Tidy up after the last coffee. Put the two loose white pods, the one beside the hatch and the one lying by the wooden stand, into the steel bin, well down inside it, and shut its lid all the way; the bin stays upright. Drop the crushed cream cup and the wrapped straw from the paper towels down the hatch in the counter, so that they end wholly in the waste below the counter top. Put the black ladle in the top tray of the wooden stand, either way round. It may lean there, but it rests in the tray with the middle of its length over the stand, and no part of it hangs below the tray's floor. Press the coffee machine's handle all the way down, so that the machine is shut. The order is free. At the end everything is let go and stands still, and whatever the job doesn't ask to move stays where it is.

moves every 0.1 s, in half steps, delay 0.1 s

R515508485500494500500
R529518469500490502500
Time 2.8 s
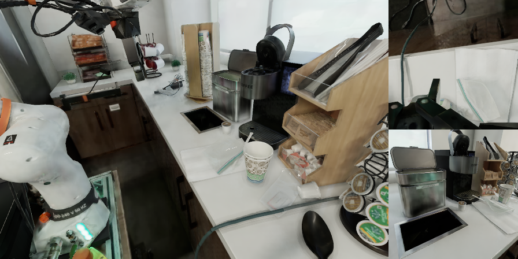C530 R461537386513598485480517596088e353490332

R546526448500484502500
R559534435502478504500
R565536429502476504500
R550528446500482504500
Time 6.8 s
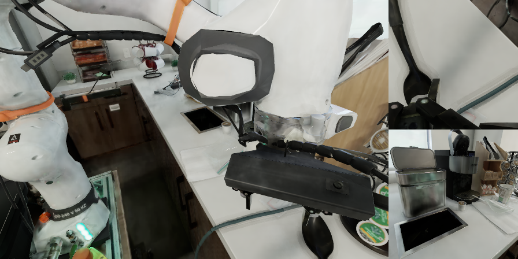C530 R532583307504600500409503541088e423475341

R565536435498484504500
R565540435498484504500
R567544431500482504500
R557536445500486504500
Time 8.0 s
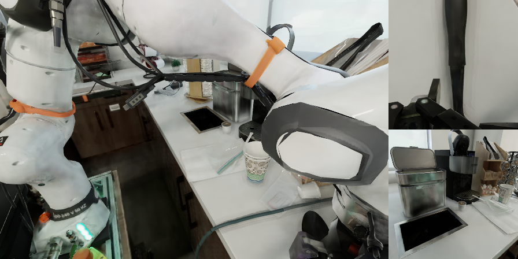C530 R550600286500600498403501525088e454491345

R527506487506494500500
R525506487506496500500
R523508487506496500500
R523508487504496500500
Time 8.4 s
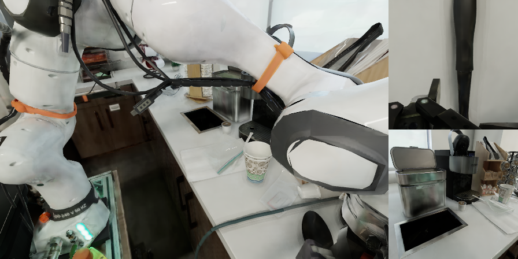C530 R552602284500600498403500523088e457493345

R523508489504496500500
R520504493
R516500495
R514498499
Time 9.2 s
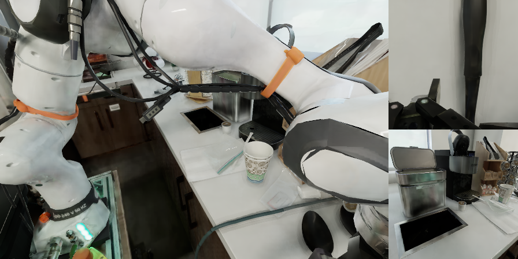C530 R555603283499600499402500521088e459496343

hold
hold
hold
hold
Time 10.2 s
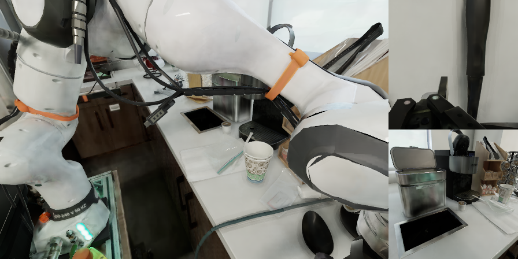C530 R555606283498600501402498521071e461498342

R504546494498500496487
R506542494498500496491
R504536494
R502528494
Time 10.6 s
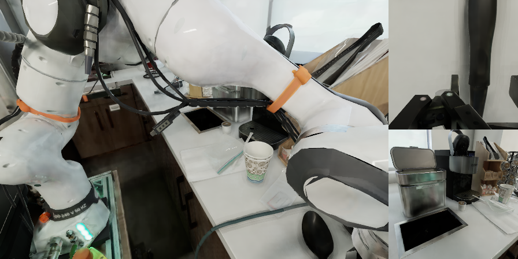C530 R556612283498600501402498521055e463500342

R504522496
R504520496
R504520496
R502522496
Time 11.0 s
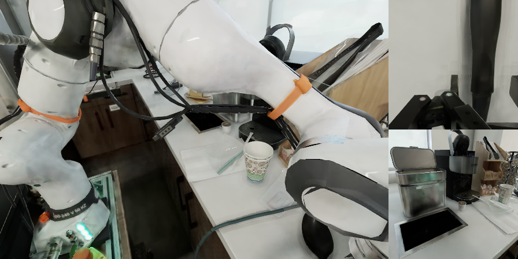C530 R556616283498600501402498521055e464502342

R502522496
R502516496496500496493
R502510496496500496493
R502506496
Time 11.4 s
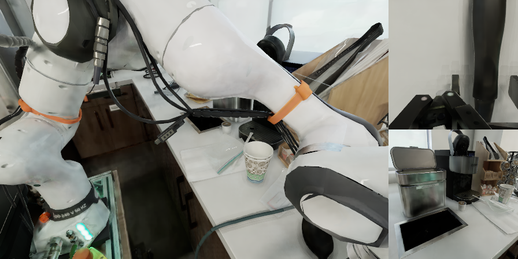C530 R556618283498600501402498521051e465503342

R500502496
hold
hold
R496502502
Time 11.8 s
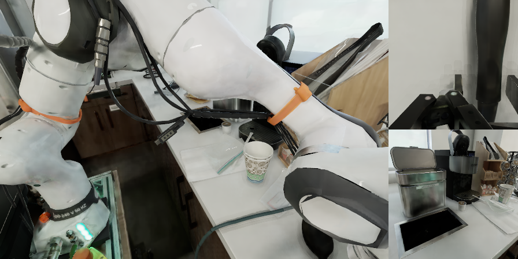C530 R556619282499600500402499521048e465503342

R496500504
R496498504
R498494504
R498494504502500500490
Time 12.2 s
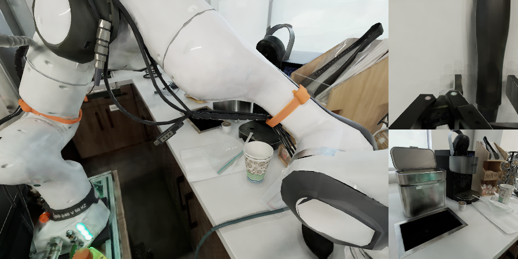C530 R556620282500600499402500521048e465503342

R498494504502500500490
R498494504502500500493
R498496504
R496496504
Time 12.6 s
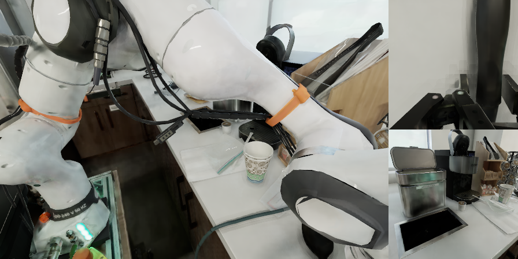C530 R556619282500600500402500521038e465503342

R496498502
hold
hold
hold
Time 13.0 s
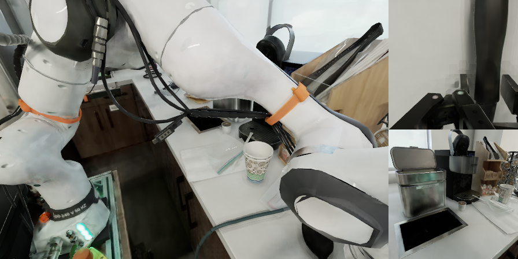C530 R556619283500600500402500521038e465502342

hold
R500500500500500500462
R500500500500500500462
R500500500500500500465
R500500500500500500475
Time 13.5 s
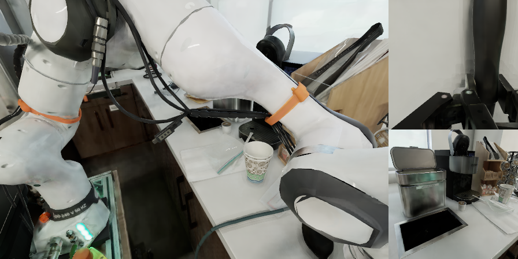C530 R556619283500600500402500521025e465502342

R500500500500500500475
R500500500500500500475
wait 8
R500478500
R502454500
R500410504502500500490
R500372508502502498490
R497346518506508496490
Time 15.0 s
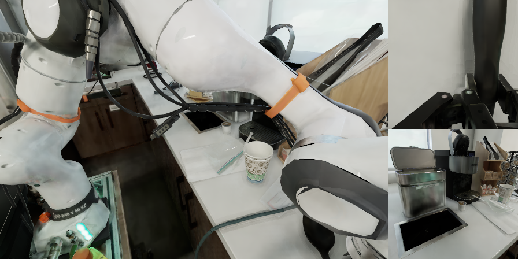C530 R556613284501600502402500520025e462499341

R495336530510516496490
R492338542514520495490
R490344546516522495490
R490352548516522495490
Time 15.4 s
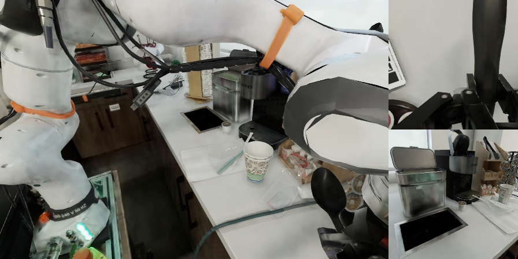C530 R556589290505599511403502525025e452490340

R494356552518524495490
R497358558518524495490
R503358560520526495490
R509358564520528493490
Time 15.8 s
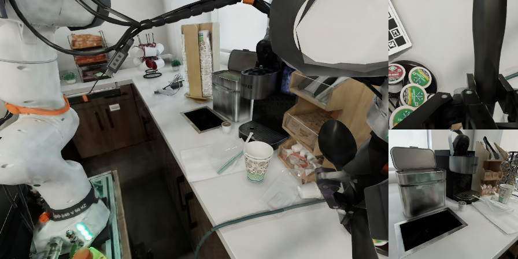C530 R554566298510597521406503534025e442483340

R513360567520528493490
R521366573520532493490
R528370579520534493490
R540378586518538493490
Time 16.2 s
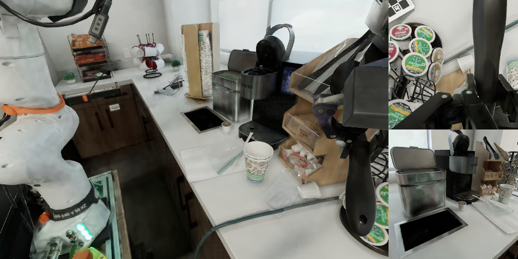C530 R555544308519593531411503545025e434479340

R550386592518542493490
R562400599516546493490
R573410601514548493490
R578434592510546494490
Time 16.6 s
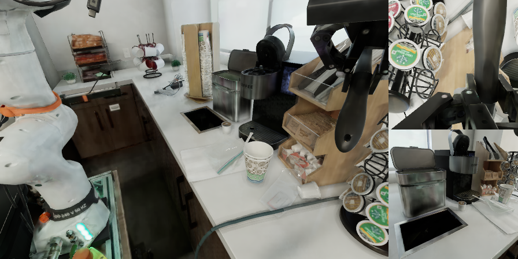C530 R560525323530589536420502561025e429477341

R578452580508544494490
R577466570506542496490
R562482545502534498490
R564486541500534498490
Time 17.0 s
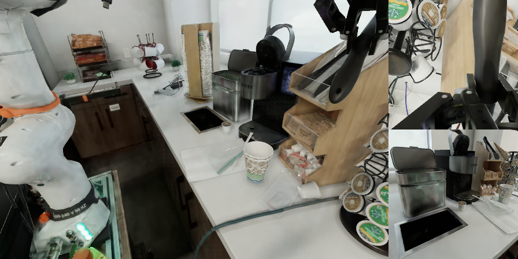C530 R569516338539585535433500574025e428476343

R572490541498536498490
R582490550498538498490
R572496541496532498490
R578498544496532498490
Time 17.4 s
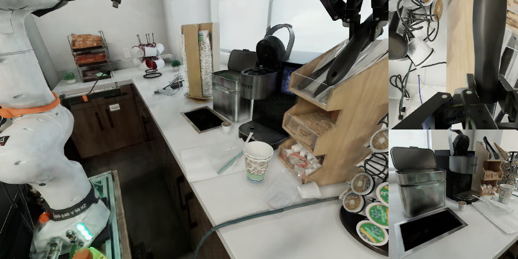C530 R575513346545583532443499582025e429477345

R584498546496536498490
R590494552496538498490
R580498542494532498490
R584500546496532496490
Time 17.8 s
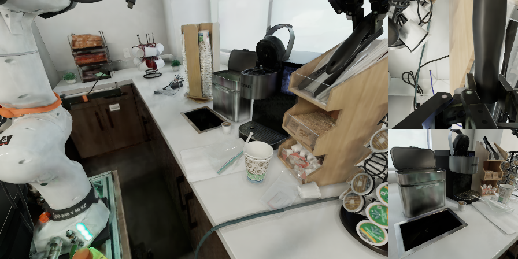C530 R582511355549583527455498589025e432478348

R588500548496536496490
R593500558496538496490
R582502548496532496490
R576524543494526496490
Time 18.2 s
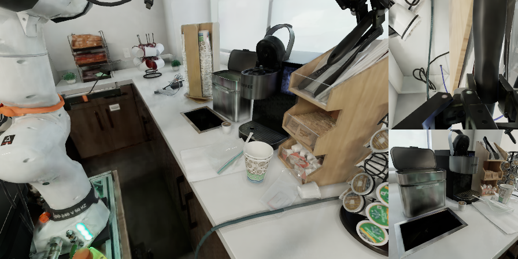C530 R590510363553582521467497594025e437480352

R569542531494522496490
R563552527494520496490
R557550525494518496490
R549542520494516496490
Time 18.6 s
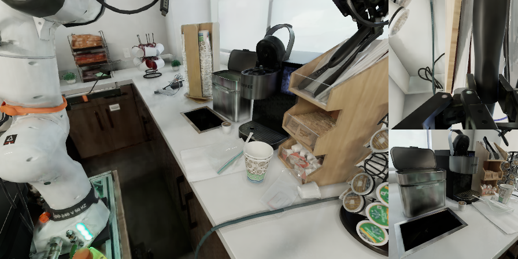C530 R596514369555582517475497597025e442483355

R539538514494512496490
R534532510494510498490
R528532505494508498490
R526530503494508498490
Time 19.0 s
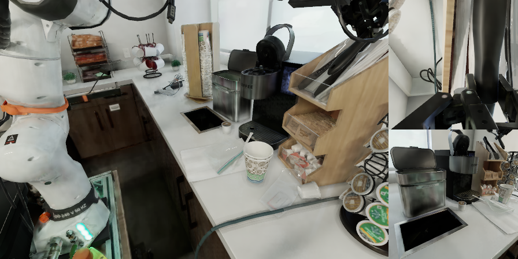C530 R598519371556581515477497597025e444485357

R524532503494508498490
R522534505496506498490
R522534507496506498490
R522528505496506496490
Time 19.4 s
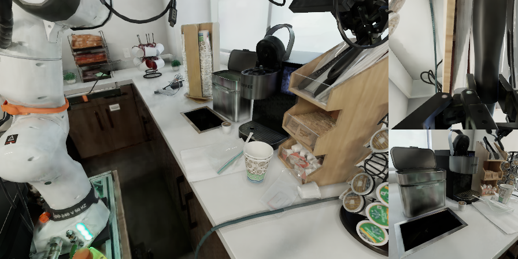C530 R599521371556582515478498597025e444485357

R520522505496506496490
R520518505496506498490
R518514505496506498490
R518514505496506498490
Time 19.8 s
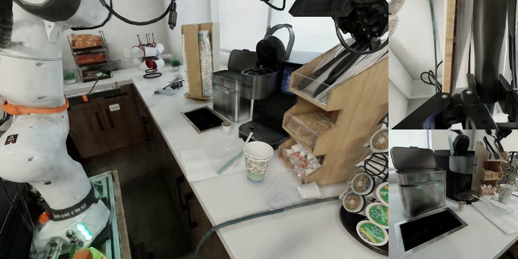C530 R599523372556581515478498598025e445485357

R518514505496506498490
R516514503494504498490
R514510501
R510504496
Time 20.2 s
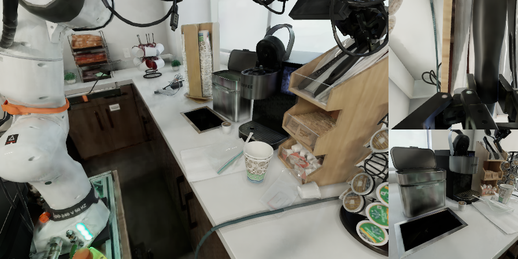C530 R601524373557581513479499598025e445486358

R506498494
R502494494
R502492496
R500494500
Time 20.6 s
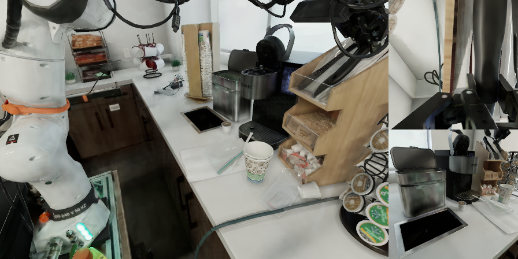C530 R602525372557581511480500598025e446486358

hold
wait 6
R498510502
R498520506
R498528508
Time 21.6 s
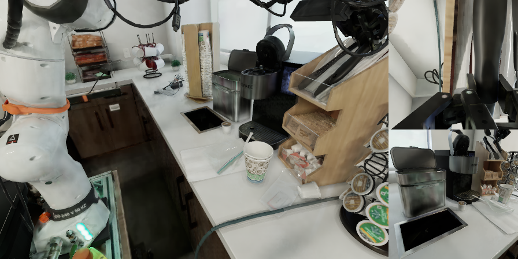C530 R602525372558581511480500598025e446486358

R498532508
R498528506
R496522502
R496514502
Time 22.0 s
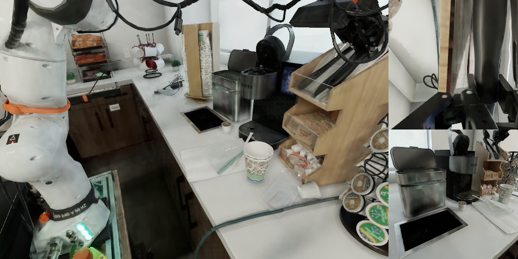C530 R602528373556582511480501598025e447487359

R496508500
R496506502502500496521
R496504502502500496521
R496504502502500496521
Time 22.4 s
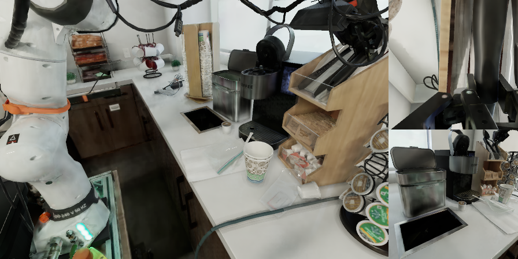C530 R602529373556582511480501598029e447487359

R494506502502500498513
R492506502
R492504502
R490500502
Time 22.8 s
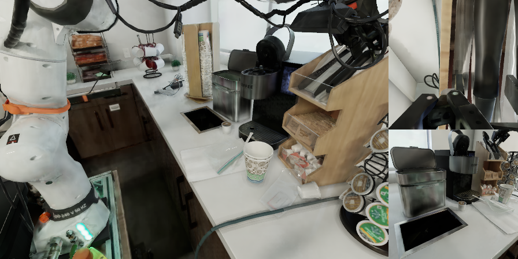C530 R603530373557581511480501598046e447487359

R490498502
R492496502
R496496502
hold
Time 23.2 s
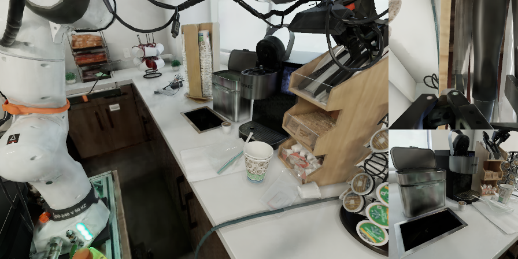C530 R602530373557581511480500598046e446486359

hold
R488482497
R474464493
R436438493500496502500
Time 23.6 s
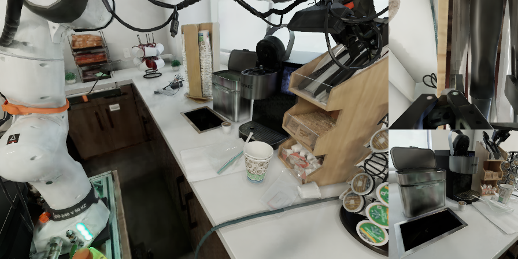C530 R601529373558581512480500598046e444485358

R400422493498492504500
R380444501498486508500
R371470508496482510500
R373500512495480512500
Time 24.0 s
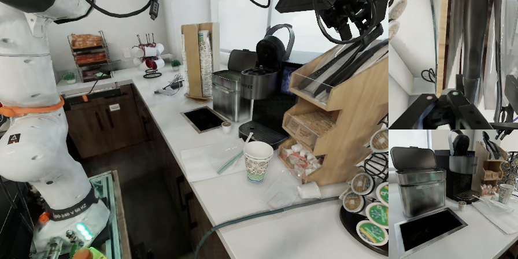C530 R591518373557581513477501597046e436480355

R401514510494482510500
R405522510494480510500
R405526510492476510500
R399526511491474512500
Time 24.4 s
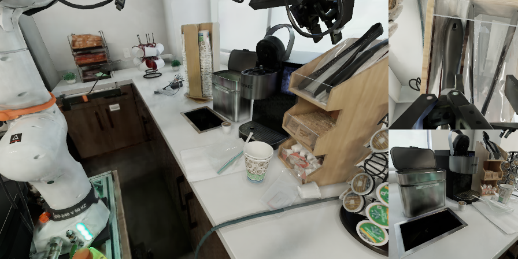C530 R576519375553583516469501595046e424475350

R416520508494478510500
R419528512494478508500
R423540517492476508500
R421552520492474510500
